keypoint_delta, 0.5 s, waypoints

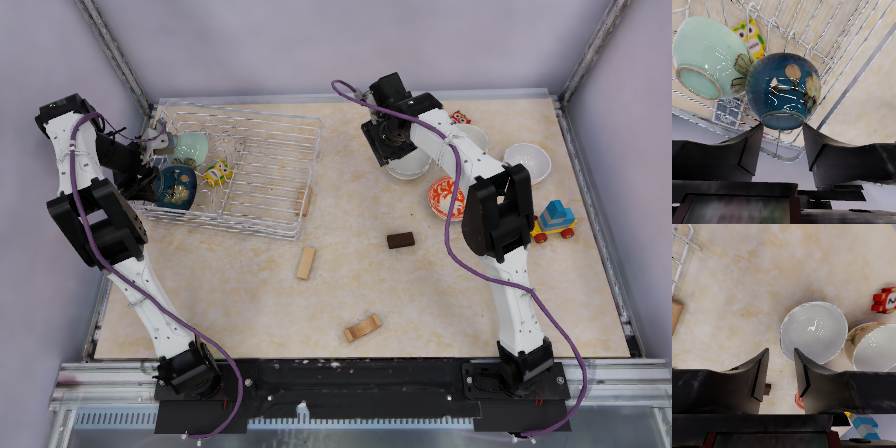R 98 860 651, -14 88 45, 89 -9 45, 39. L -438 832 565, 47 87 16, 34 -1 -94, 60. Camera 957, -3 88 48, 100 3 0

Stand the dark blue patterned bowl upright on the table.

R500425483445472498454501498 L500493499490497541517496465
